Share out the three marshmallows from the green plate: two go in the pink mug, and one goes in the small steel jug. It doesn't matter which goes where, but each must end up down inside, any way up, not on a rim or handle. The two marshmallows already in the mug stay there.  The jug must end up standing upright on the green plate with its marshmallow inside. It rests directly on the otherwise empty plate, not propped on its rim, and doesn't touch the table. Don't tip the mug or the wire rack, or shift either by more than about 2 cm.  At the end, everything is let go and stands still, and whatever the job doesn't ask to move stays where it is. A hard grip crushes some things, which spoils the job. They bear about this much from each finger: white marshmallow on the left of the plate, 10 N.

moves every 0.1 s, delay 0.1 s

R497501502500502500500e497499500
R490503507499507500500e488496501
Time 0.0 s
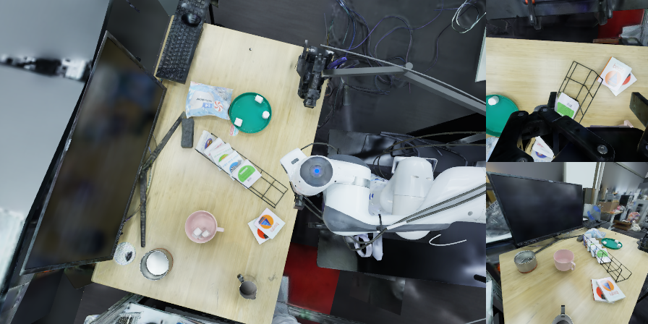C582 R544769266507600496479498402088e657683252

R478506515498514500500e474492503
R463511527497523500500e457488505
R449518539496532500500e438486509
R438526552495539499500e420486515
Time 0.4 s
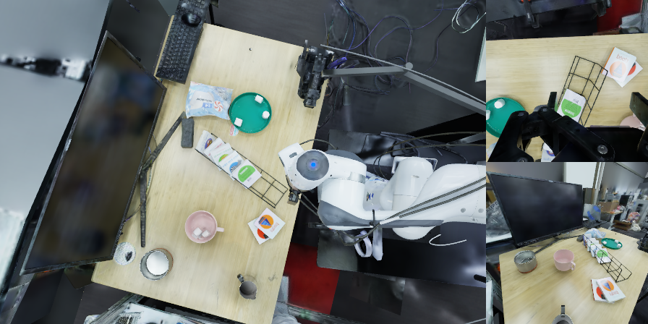C582 R540771271505600495466497406088e652682253

R431536566495546498500e406489522
R429547580495551497500e396496529
R432558593496555496500e391506536
R439569605498557496500e391516543
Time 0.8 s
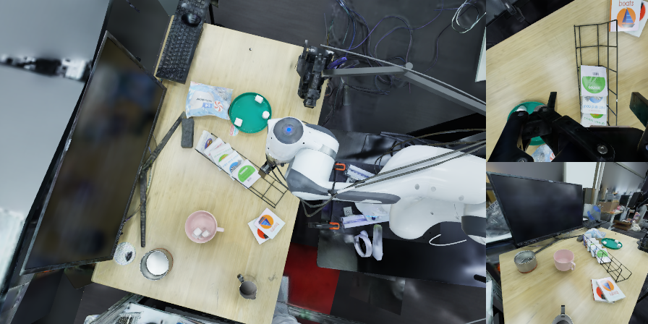C582 R523781290501600490427494432088e631679258

R456552576498541496500e419516534
R463558581499541496500e423525538
R470563588501546497500e427532541
R478573603503551497500e428541547
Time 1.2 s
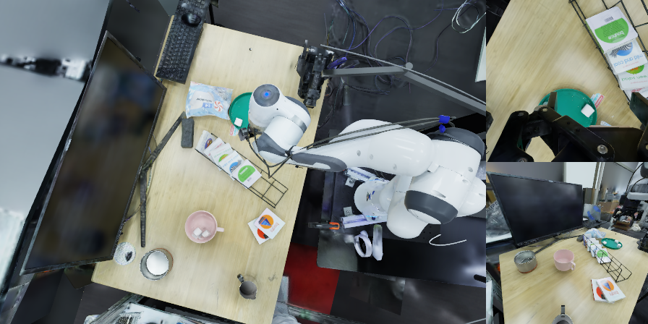C582 R513799317499599490404496473088e606683268

R491583611504551497500e430549552
R494562580502536497500e448540539
R498561573503533497500e455542537
R500555567504532498500e462542534
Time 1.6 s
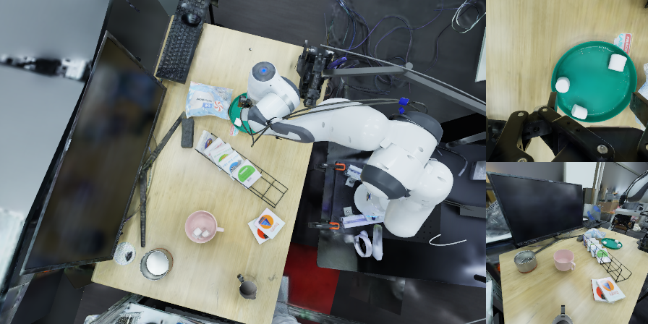C582 R513821346499600494402500518088e590694281

R505553565505531499500e468542532
R508548558504527499500e473538529
R506535543503519500500e481530522
R499519526501512500500e487520513
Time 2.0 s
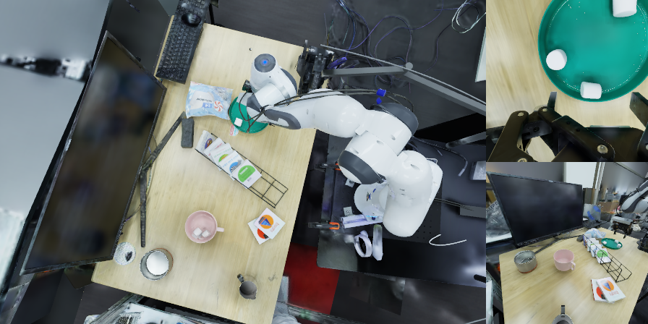C582 R517837363501600499411501545088e581704289

R493507513501507501500
R491499506500504501500
R492497504500503501500
R494498503
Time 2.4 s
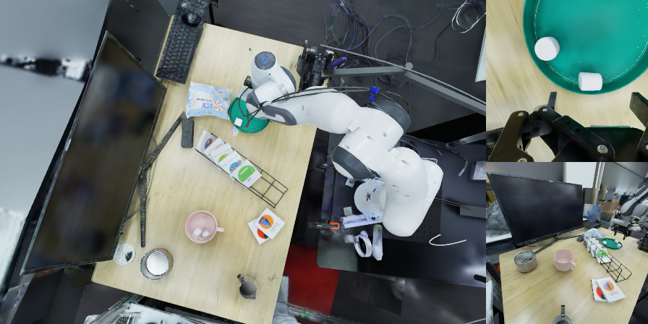C582 R518840367501600500414501551088e579708292

R495499502
R497500501
hold
hold
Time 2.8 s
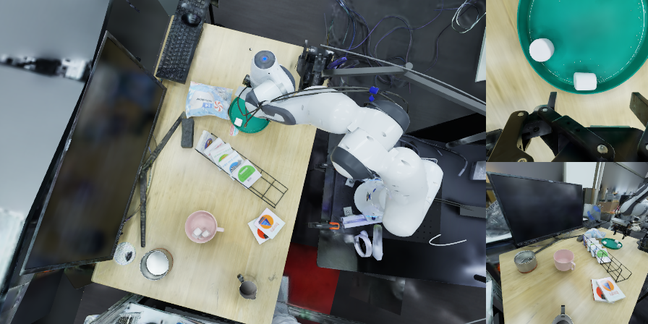C582 R516840368500600501415500552088e579708292

hold
hold
hold
hold
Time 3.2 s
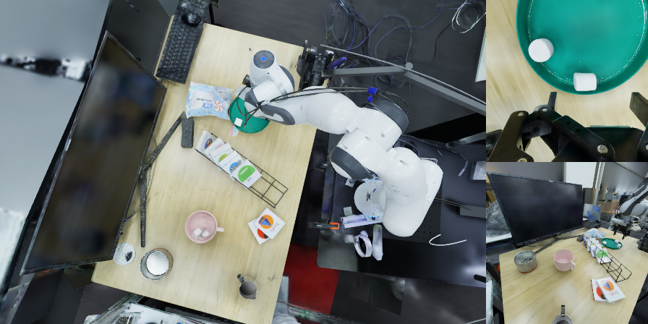C582 R516840368501600500415500553088e578708292

hold
hold
R499501497500500501460
R498502495500500501460
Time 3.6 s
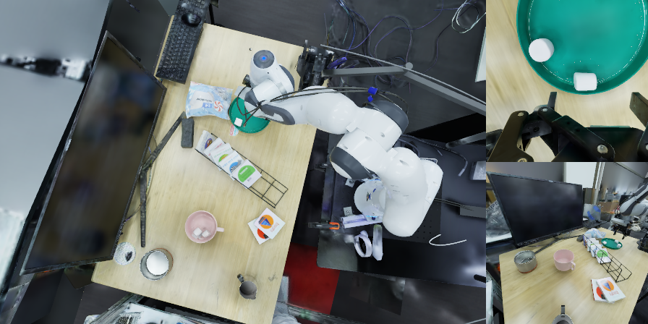C582 R516840368501600500415501553087e578708292

R497504492500499500460
R497506490500499500468
R497511490500500500477
R497514491500500501487
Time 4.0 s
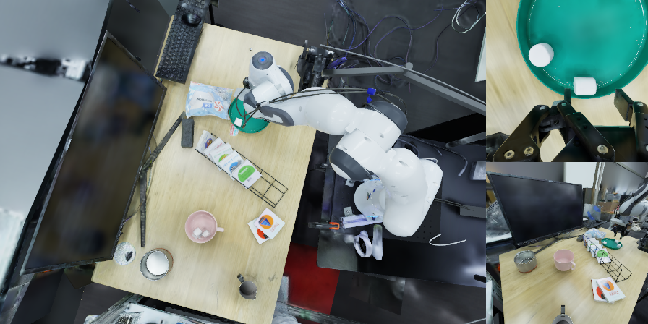C582 R515841366501600500415501552053e578709292

R499517494
R499517497
R499513499
R498512500
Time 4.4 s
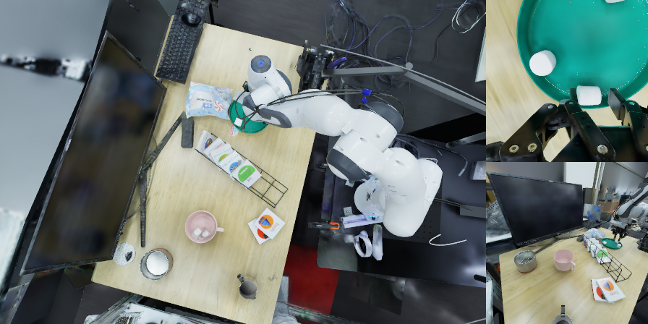C582 R515845364502600499415502553044e576710292

R498510500
R498510499
R500510501
R501510502
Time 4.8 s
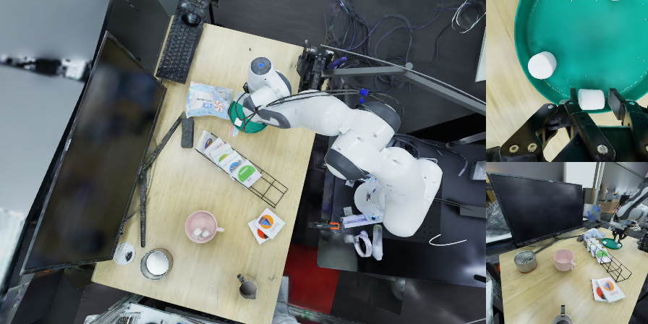C582 R516847364502600499415502553044e575712292

R502510503
R501507503
R500505502
R499503502
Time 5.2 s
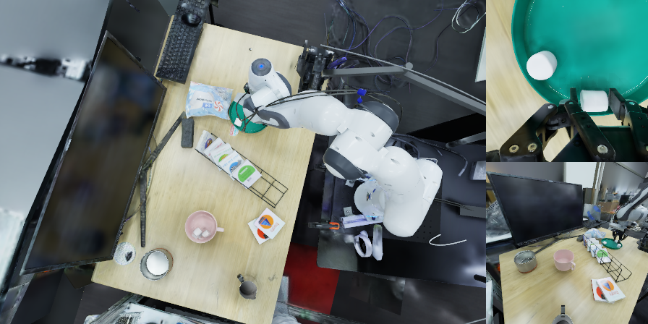C582 R516850364502600499415503553044e575713293

R499502501501498502500
R498501501501498502500
R498501501501498502500
hold
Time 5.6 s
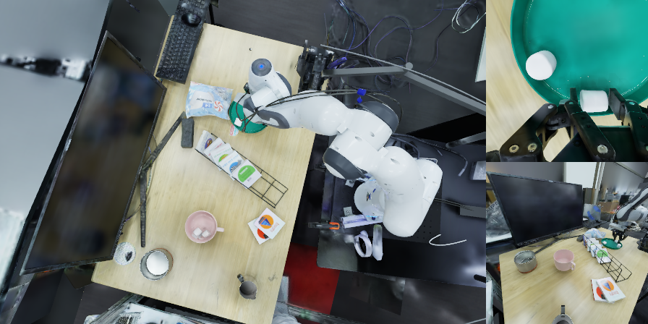C582 R516850365502600499415502553044e575713293

hold
R502501500
R502500499
hold
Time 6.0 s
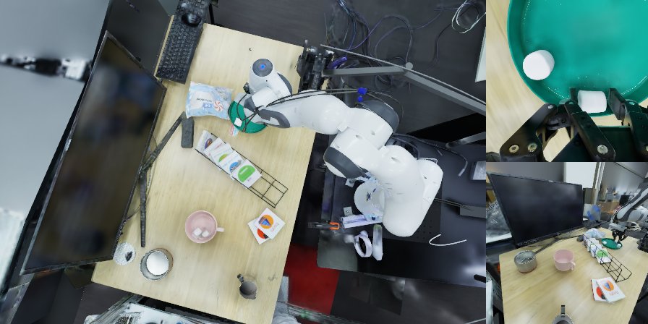C582 R516850365500600500415500552044e575713293

hold
hold
hold
R501498500
R501498500
R501498500
R501498500
R501498500
R501498500
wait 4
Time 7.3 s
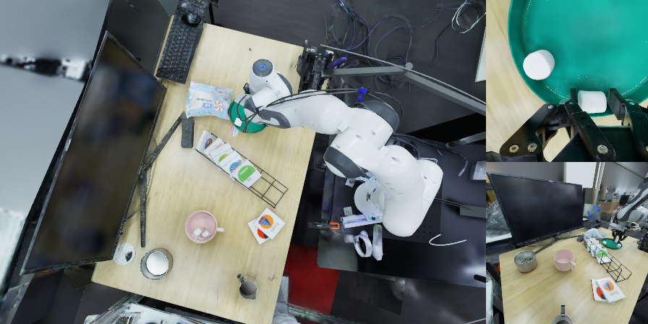C582 R516850365500600500414500552044e575713293

hold
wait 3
R501500500500501500481
R500500500500501500481
R500500500500501500484
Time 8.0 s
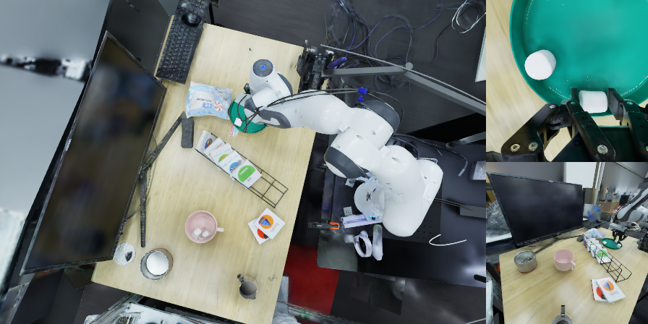C582 R516850365500600500414500552036e575713293

R500500500500501500493
hold
hold
hold
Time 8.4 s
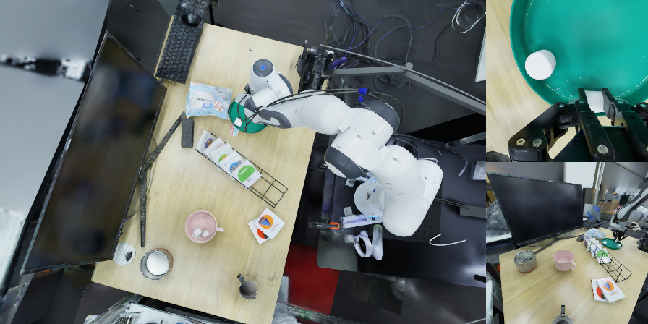C582 R516850365500600500415500552024e575713293

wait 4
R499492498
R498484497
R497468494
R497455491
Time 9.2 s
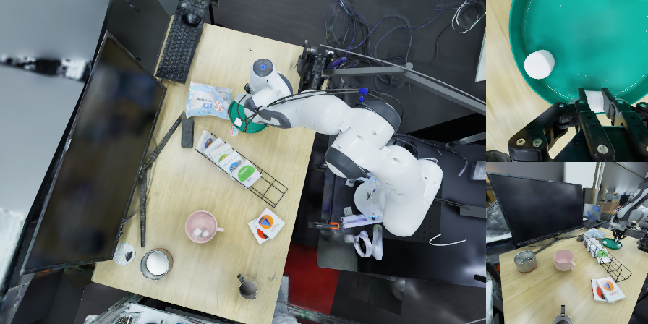C582 R515848365500600500415500553024e576711292

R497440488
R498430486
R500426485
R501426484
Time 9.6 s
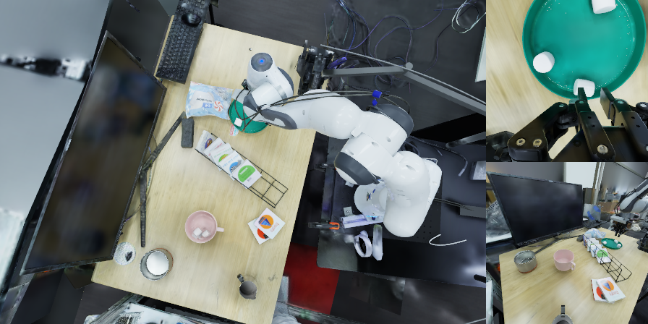C582 R513831363500600501415499553024e581704288

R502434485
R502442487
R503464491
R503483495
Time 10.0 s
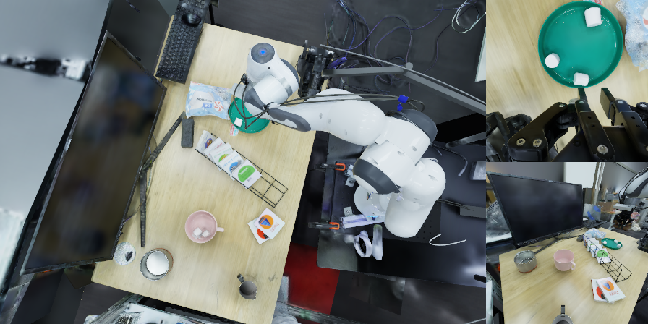C582 R512811359499600500415499553024e588695282

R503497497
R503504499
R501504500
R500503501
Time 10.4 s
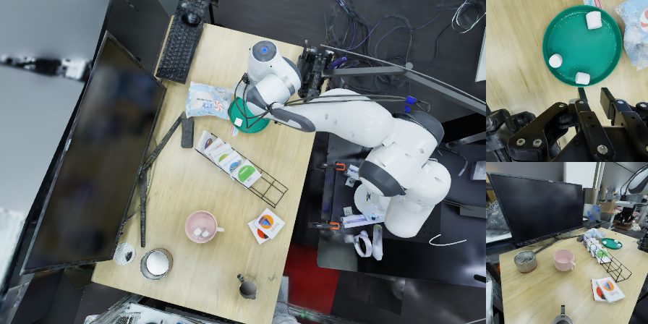C582 R513808358499600500415499553024e591693281

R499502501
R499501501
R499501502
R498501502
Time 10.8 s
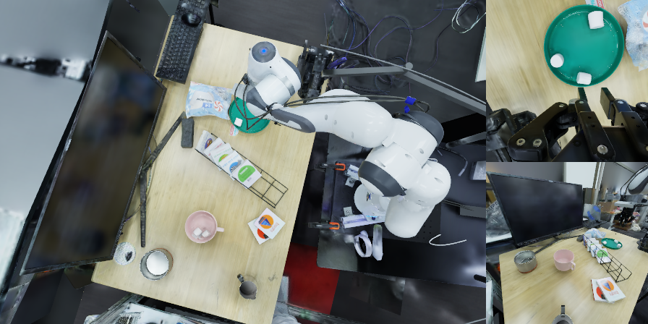C582 R513808358500600500415500552024e590693281

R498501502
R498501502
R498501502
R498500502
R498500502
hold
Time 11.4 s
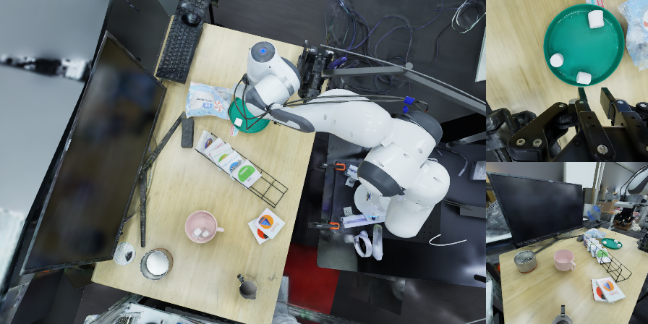C582 R513808358500600500415500552024e590694281

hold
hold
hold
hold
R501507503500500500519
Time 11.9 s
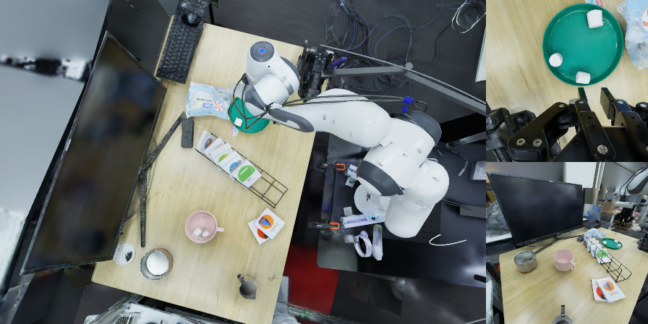C582 R513808359501600500415500552024e590694281

R502514506500500500519
R502528509500500501516
R501539511500500501507
R499538510
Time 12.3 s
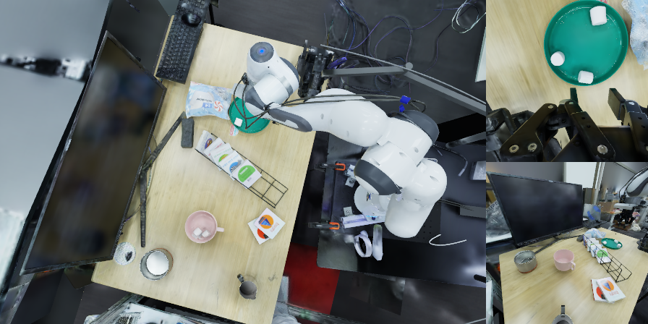C582 R514812360502600500415502553044e588695282

R497542508
R495543507500500504500
R493541506500499504500
R493531504499499504500
